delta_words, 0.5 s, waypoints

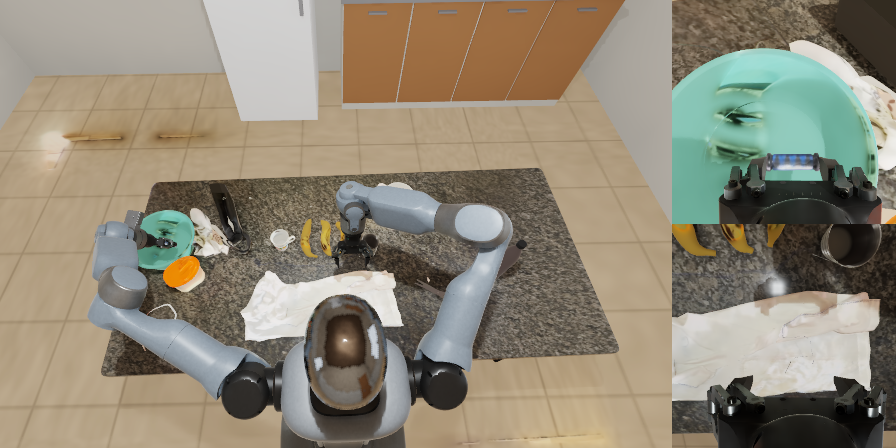R 46 1085 472, 1 96 -28, 100 -1 2, 87. L -655 1198 622, 8 92 39, 98 -1 -18, 56. Camera 1280, -1 86 51, 100 1 0

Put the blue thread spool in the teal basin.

R right 0 close 1 L left 37 down 40 near 8 tipnear 3 ccw 11 close 41
